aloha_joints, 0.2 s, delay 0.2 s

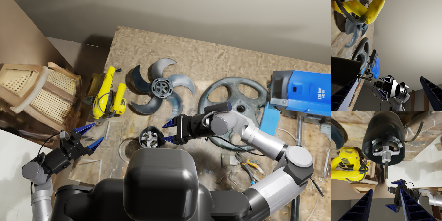R joints -52 -66 59 -110 -112 40 33, 319 -25 237, 0 74 -68, -100 2 2, 47. L joints 18 26 22 -96 123 69 80, 313 258 234, 71 -70 -10, 30 18 94, 103. Camera 25 -28 1323, 34 0 -94, 4 -100 1
[0.320, 0.452, 0.378, -1.671, 2.145, 1.205, 1.390, 1.00, -0.913, -1.157, 1.033, -1.928, -1.951, 0.703, 0.581, 0.45]

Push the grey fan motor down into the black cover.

[0.320, 0.452, 0.378, -1.671, 2.145, 1.205, 1.390, 1.00, -0.906, -1.185, 1.010, -1.940, -1.981, 0.720, 0.563, 0.47]
